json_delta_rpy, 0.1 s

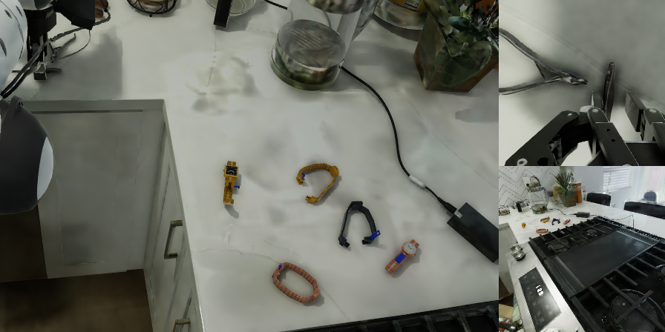R 557 515 15, -1 -1 -100, -62 -78 1, 30. Camera 75 -217 869, 56 28 -78, 64 -74 20

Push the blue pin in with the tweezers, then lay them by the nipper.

{}
